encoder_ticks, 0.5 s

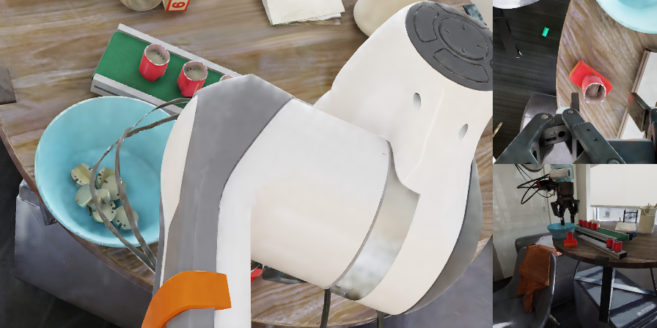R joints 1 -2 -27 -110 -2 110 80, 502 -250 112, 1 0 -100, 97 -24 1, 54. Camera 298 0 711, 40 -34 -85, -14 -94 31
2061,2025,1742,798,2026,3297,2956,54

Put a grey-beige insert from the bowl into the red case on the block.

2083,2022,1757,801,2062,3319,2711,41
